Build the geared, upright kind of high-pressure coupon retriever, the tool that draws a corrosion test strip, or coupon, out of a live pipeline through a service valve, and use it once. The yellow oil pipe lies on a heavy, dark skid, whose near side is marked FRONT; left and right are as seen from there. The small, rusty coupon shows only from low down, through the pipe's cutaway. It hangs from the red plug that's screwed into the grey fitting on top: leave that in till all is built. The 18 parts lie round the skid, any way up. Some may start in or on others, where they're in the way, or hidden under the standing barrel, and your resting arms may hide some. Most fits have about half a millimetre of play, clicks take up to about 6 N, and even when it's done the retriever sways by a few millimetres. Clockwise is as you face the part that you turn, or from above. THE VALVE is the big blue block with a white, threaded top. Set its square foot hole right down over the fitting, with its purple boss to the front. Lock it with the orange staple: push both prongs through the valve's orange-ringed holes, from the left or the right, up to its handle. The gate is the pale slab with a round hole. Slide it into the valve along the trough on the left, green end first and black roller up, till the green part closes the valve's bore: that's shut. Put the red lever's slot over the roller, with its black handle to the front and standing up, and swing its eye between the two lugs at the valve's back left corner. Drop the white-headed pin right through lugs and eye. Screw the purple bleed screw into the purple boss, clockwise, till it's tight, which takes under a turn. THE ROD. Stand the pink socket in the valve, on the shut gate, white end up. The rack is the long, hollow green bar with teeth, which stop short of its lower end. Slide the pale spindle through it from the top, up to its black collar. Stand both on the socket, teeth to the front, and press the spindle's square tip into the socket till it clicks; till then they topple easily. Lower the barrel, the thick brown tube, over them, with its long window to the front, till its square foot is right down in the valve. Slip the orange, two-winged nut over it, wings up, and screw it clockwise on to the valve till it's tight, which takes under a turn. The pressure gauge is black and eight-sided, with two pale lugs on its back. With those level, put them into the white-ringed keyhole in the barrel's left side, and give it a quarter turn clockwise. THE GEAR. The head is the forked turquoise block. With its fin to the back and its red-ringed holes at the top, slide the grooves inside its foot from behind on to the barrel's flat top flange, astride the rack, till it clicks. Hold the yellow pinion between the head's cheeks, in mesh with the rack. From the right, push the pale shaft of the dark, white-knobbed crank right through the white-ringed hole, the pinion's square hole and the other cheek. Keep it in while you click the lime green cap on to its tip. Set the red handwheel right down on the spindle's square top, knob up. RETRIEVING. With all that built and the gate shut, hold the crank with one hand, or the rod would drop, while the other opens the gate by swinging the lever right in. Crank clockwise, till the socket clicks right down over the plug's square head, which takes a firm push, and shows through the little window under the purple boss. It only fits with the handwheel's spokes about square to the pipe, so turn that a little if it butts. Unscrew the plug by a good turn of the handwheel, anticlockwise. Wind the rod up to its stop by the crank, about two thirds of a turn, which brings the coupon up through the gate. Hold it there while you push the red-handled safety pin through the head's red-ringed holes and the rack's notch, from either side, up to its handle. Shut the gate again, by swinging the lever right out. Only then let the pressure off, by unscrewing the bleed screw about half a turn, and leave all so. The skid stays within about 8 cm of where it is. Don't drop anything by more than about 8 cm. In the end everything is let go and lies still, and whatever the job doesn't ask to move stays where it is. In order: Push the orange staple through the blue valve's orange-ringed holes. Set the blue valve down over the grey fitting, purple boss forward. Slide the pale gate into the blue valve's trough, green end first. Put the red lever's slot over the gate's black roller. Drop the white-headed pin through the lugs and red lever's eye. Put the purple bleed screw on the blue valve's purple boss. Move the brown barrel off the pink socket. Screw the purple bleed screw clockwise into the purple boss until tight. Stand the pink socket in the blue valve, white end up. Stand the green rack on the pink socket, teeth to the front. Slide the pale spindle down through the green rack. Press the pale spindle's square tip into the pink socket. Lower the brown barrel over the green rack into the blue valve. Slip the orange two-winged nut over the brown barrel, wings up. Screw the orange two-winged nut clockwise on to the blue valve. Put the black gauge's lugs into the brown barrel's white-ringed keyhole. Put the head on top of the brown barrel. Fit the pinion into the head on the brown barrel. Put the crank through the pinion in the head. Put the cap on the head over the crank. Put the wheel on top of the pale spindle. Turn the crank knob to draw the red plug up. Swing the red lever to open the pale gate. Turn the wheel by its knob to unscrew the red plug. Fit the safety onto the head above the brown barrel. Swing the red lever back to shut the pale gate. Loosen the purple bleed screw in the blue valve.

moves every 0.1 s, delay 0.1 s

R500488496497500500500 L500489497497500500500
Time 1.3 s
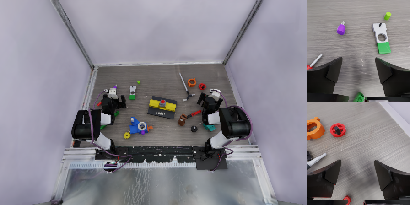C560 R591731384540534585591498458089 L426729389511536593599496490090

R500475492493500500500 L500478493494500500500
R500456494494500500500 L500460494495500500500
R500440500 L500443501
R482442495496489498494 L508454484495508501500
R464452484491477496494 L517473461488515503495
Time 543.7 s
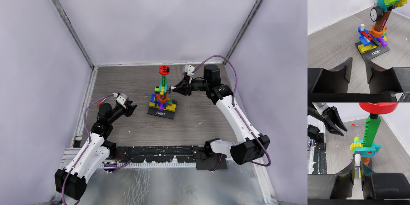C560 R517662362406523526526497597013 L464689359566518573575499433036

R499500497 L466530505484505513500
R499500497 L467530503484507512500
R499500498 L466529502484507512500
R499500498 L476523499488507509500
R499500498 L477523498488507509500
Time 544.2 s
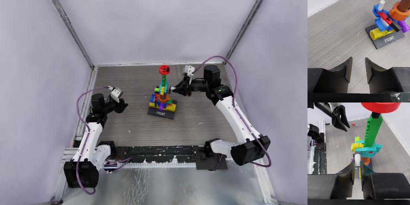C560 R517662361406523526526497597013 L446699365558543569577498436036

R499500498 L475523498488507509500
R499500498 L466521503487505510500
R499501498 L473516502490504508500
R499501498 L474521499488504508500
L473523498487504508500
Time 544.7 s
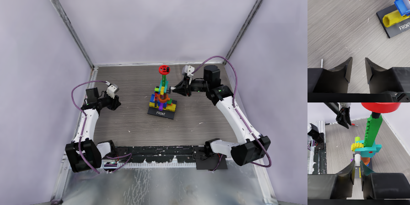C560 R517662361406523526526497596013 L435705370553558562577499436036

L464520503486502510500
L469519502488502508500
L469522499487501509500
L467523498486501510500
L460523502485500511500
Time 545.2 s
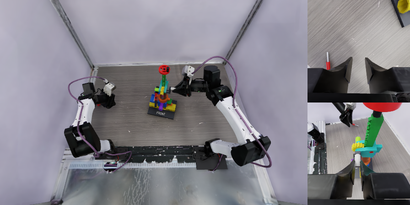C560 R517662361406523526526497597013 L424711373547571553576497435036

L467520500487500509500
L467521497486500509500
L466520497486501510500
L460521501484500511500
L467520498486500508500
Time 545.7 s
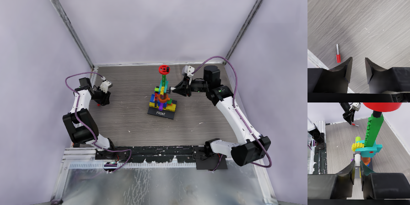C560 R517662361406523526526497597013 L410716378536583543577500437036

L468521495485500508500
L470519493486500508500
L469517496486500508500
L473517494487499506500
L478516491487499505500
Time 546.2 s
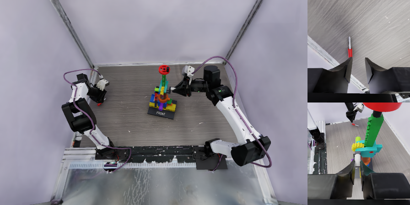C560 R517662361406523526526497597013 L397722383525591534578502438036

L482514489489500504500
L485511489490500503500
L487511489491500502500
L488510489491500501500
L490510489491500501500
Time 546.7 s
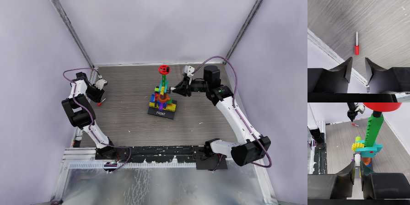C560 R517662361406523526526497597013 L391724384519594528579503438036

L490510489491500501500
L491510488491500501500
L493509487492500500500
L495508487493500499500
L497507486494500498500
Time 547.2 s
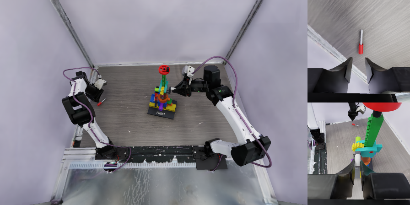C560 R517662361406523526526497597013 L387726385515596524579503439036

L499507487494500498500
L500507487494500498500
L500507487495500498500
L500506488495500498500
L500504491497500498500
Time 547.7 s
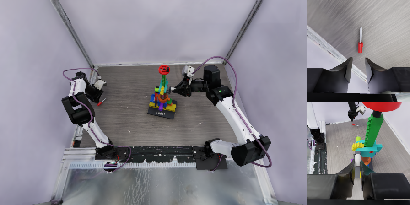C560 R517662361406523526526497597013 L387726384515596522579502439036

L501504494
L502503497
L503502498
L502502499
L502502499
L502502499
L502502499
L502502499
L502501500
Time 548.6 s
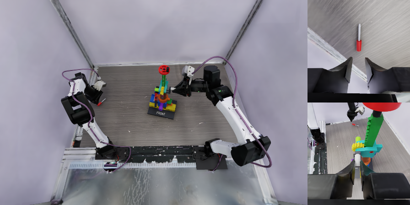C560 R517662361406523526526497597013 L386727382516597519579499439036

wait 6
L501504504501501500500
L501509506501502500500
L501513507
L502517507501503500500
L502517506501503500500
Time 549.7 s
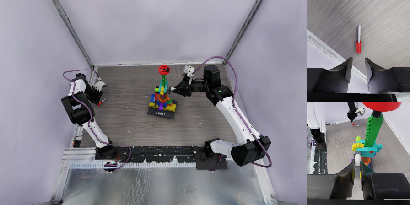C560 R517662361406523526526497597013 L386730382517597519579499439036

L502515507502503501500
L501510507502502501500
L502509507
L503509507
L503510506
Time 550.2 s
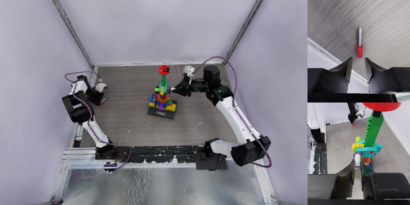C560 R517662361406523526526497597013 L386734383517597520579499438036

L504511505
L504511504
L505510504500502500500
L504508504
L503505504
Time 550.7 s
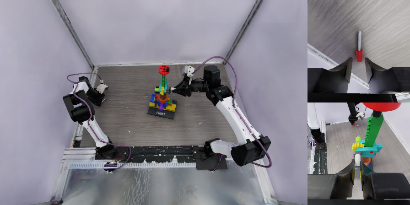C560 R517662360406523526526497597013 L387738383517597519578499438036

L503503504
L503501504
L503500503
L503500503
L503500502
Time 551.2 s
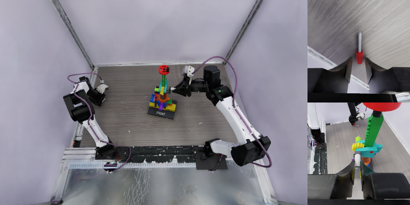C560 R517662360406523526526497597013 L387739384517597519578499437036

L501500502
hold
hold
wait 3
L499500500500500500464
L500500500500500500464
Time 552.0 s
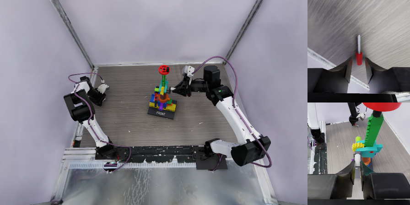C560 R517662360406523526526497597013 L388739384517597519577499436030

L500499500500499500476
L499499500500499500487
L499499500500499500487
L500499500500499500487
L512487501
L524476501500498500490
L538476503
L546477504501497501490
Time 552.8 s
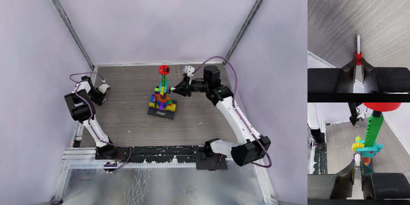C560 R517662360406523526526497597013 L391739385518597518577498436014

L543480504502495501490
L542486500501495502490
L539491499501495502490
L537492500501495503490
L534491502502496503490
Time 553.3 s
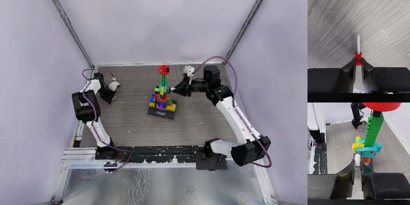C560 R517662360406523526526497597013 L411736386520596517576495435014

L528490504503496503490
L517490503504496504490
L511493502504496504490
L508494502504496504490
L504493503504496504490
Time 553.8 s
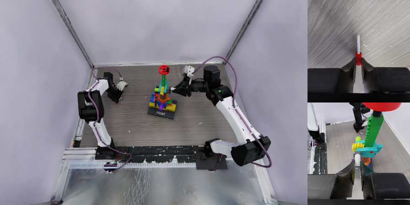C560 R517662360406523526526497597013 L422736387520597516576495435014

L503495504504497503490
L501497503504497503490
L501500503503497503490
L500499502503498503490
L500500502503498504490
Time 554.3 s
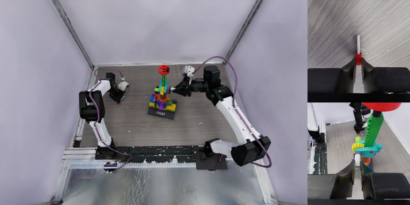C560 R517662360406523526526497597013 L425737387520596518576496435014

L499503500502498504490
L499505498501498504490
L499504499501498503490
L497502500501498503490
L496501500501498503490
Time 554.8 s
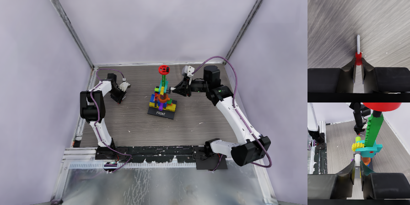C560 R517662360406523526526497597013 L426739387520596518576497435014

L496500500501498503490
L496500499501498503490
L496501499500498503490
L497500499500498503490
L497499499
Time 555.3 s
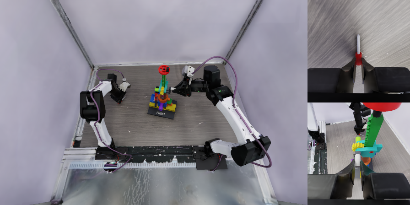C560 R517662360406523526526497597013 L426739387519596519577497436014

L498499499
L498499499
L498499499
hold
L499499499500500500519
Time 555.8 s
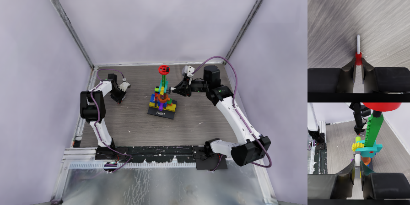C560 R517662361406523526526497597013 L426739387518597519577498437014

L499499499500500500519
L499499499500500500517
L501498501
L501497502
L501497502
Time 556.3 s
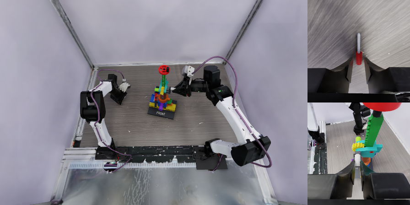C560 R517662361406523526526497597013 L425740387516597519578499437032

L501497502
L502494502507501494500
L502491502514501489500
L503489502519501484500
L502487506523501481500
L503488514526502480500
L505491516527504479500
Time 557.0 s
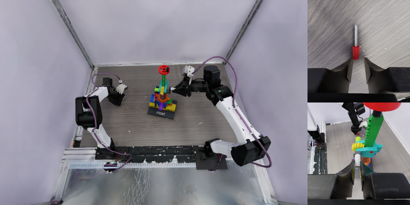C560 R517662361406523526526497597013 L424738383526591531579498439032

L506492516528504479500
L506491517529505479500
L506489517528505482500
L507487518526505484500
L507489516521505487500
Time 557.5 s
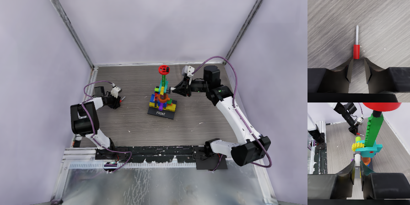C560 R517662361406523526526497597013 L424738384542575551579496439032

L506490514517504489500
L505492512514503491500
L504494510511503492500
L503497507509502493500
L503499506508502493500
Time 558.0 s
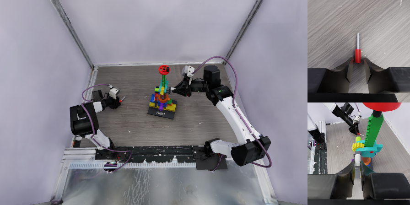C560 R517662361406523526526497597013 L426736387551560562578500437032

L502502504507502493500
L502504503506502493500
L502504503505502494500
L503503502503502495500
L503501502503502496500
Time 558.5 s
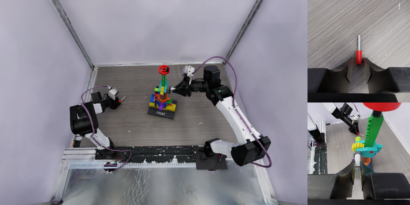C560 R517662360406523526526497597013 L426736388553554566578500437032

L502502501502502497500
L502503501501502497500
L502503500501502497500
L502503500500501497500
L501502500
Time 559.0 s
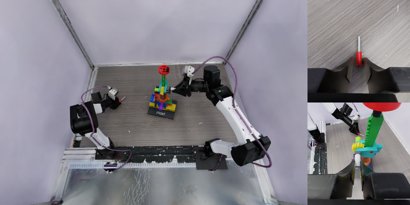C560 R517662360406523526526497597013 L426736388555552566577500436032

hold
hold
hold
hold
hold
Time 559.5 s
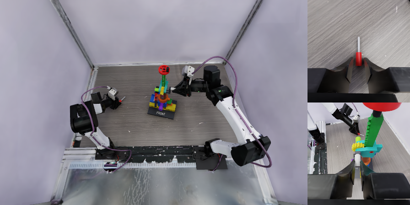C560 R517662360406523526526497597013 L426736388556550566577499436032

L500501499500500500468
L500501499500500500468
L500501499500500500479
L500500500500500500487
L500500500499500500487
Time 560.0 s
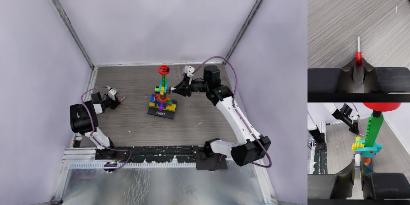C560 R517662360406523526526497597013 L427736388556550566577499436014

L500500500499500500487
L501485497
L501470495497500500490
L517454494502509502490
L531440497510519504490
L544435499516526505490
L554438496517531506490
L556441493517532506490
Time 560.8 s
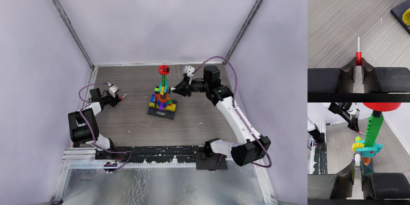C560 R517662360406523526526497597013 L434722386563548561568505426014

L554440493517531506490
L553439492518531506490
L552438491518531506490
L552439490518531506490
L552439488518531506490
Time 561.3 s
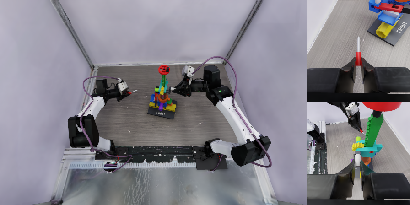C560 R517662360406523526526497597013 L453702386580543543536524410014

L552440486518531505490
L552443485517531505490
L548450486515529505490
L544456487513527505490
L536463487510523504490
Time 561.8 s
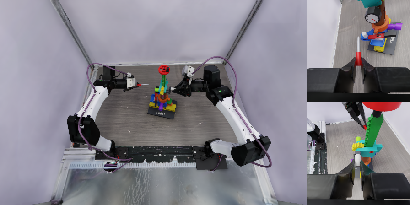C560 R517662360406523526526497597013 L473680385589540522502546411015

L531467487509520504490
L525473487507516503490
L523475488507514502490
L517482489505510501490
L513487490503507500490
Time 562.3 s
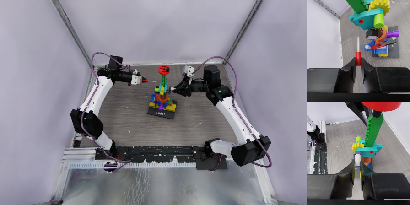C560 R517662360406523526526497597013 L483670384590542509483555418015

L513492489502505500490
L516492489501504500490
L514492491501503500490
L510492493
L505492497
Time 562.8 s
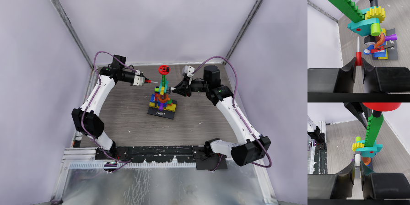C560 R517662360406523526526497597013 L486669382590543505479555419015

L504492498
L504492498
L504492498
L503492498
L502492499
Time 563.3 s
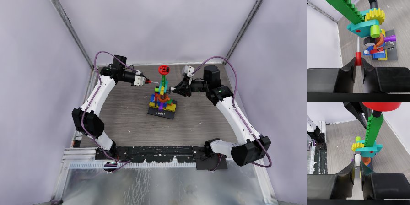C560 R517662360406523526526497597013 L487669381590543505479554419015

L500493500
L499495500
L499497500
L499498499
L499498499
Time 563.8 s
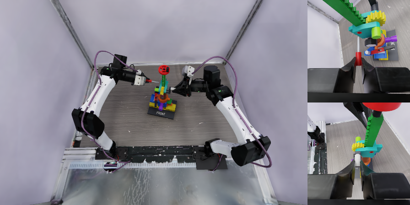C560 R517662360406523526526497597013 L488668381590543505478555420015

L500499498
L500499498
L500499498
hold
hold
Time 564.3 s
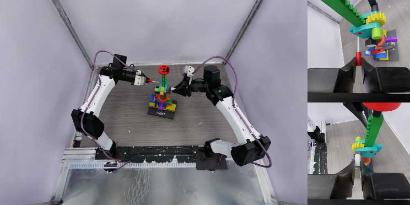C560 R517662360406523526526497597013 L488667381590543506479556420015

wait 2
L501502499500501499490
L502502498
L503502496499502499490
L504502495
L504503495
L503503496
L502503497
L501503498
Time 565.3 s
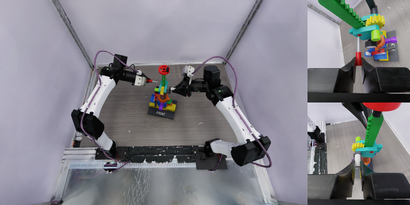C560 R517662360406523526526497597013 L489666380590542505478557421015

L501503498
L501503498
L501503498
L501503498
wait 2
L501498499
L501498499
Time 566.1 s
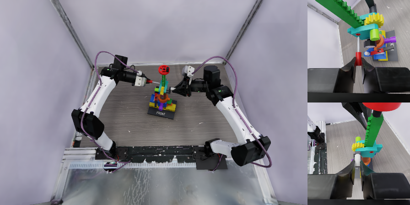C560 R517662360406523526526497597013 L489668380590543505478556420015

L501498499
hold
hold
hold
L500499500
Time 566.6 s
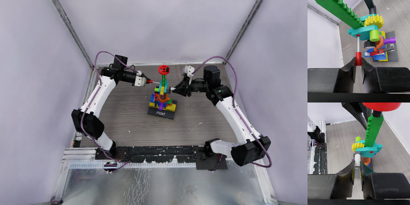C560 R517662360406523526526497597013 L489667380591542504478556420015

L501498499
L503498499
L506498499
L507498499
L507498499
L504500499
L502500500
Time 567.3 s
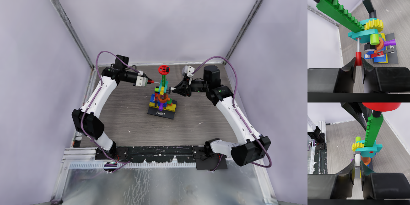C560 R517662360406523526526497597013 L491667379591541503477556420015

hold
hold
hold
L503500500
L506500500502499500490
L505500500
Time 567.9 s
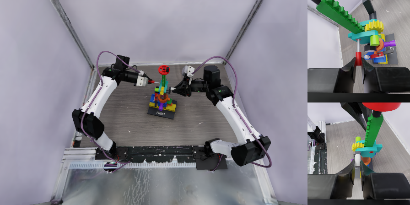C560 R517662360406523526526497597013 L492667379591541503478555420015

L505500500
L506500499
L505500499
L504500500
hold
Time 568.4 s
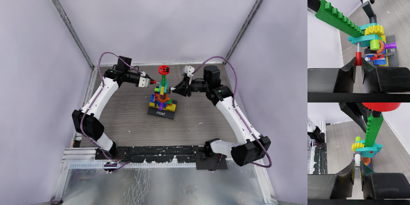C560 R517662360406523526526497597013 L494667378591541504478557421015

hold
hold
L502500501
L505500501
L507500500
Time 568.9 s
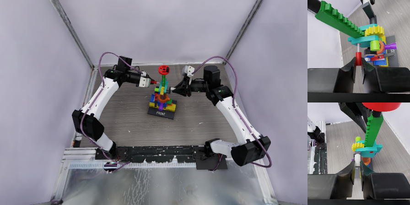C560 R517662360406523526526497597013 L495667378591541504478556420015

L508500500
L507500499
L507500499
L505500500
L503500500
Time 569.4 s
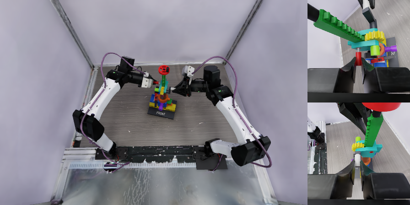C560 R517662360406523526526497597013 L498667377591541504478557421015

L500500501
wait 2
L502500501
L505500501
L507500500
L508500499
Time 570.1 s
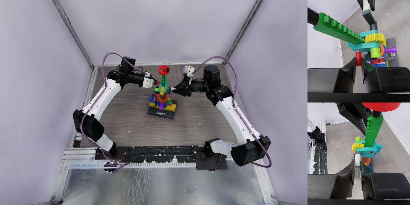C560 R517662360406523526526497597013 L499667377591541504478556420015

L506500500
L504501500
L502501501
L502501501
L502501501
